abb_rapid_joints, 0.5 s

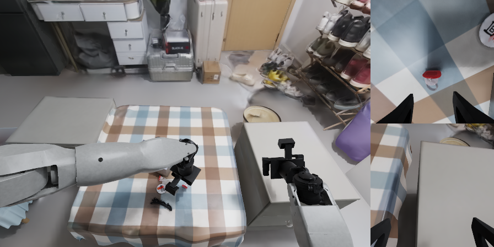R joints 12 -10 -3 120 0 -54 2, 537 -293 187, 81 -8 -58, 1 -99 15, 89. L joints 65 34 -98 -93 -52 -52 55, 504 50 61, -1 -1 -100, 52 85 -1, 43. Torso joints -567. Base. Camera 157 57 783, 68 0 -73, 1 -100 2
T_ROB_R: MoveAbsJ [11.8,-10.1,-3.2,119.9,-0.2,-54.1,2.3], vmax, fine, tool0;
T_ROB_R: g_MoveTo 89.5;
T_ROB_L: MoveAbsJ [64.6,34.3,-98.4,-93.0,-51.7,-51.6,55.0], vmax, fine, tool0;
T_ROB_L: g_MoveTo 43.4;
Set_torso [-567.1];
Set_base [0.0,0.0,0.0];

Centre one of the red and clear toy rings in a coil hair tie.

T_ROB_R: g_MoveTo 89.4;
T_ROB_L: MoveAbsJ [64.0,33.9,-98.4,-92.1,-52.9,-51.4,54.1], vmax, fine, tool0;
T_ROB_L: g_MoveTo 44.3;
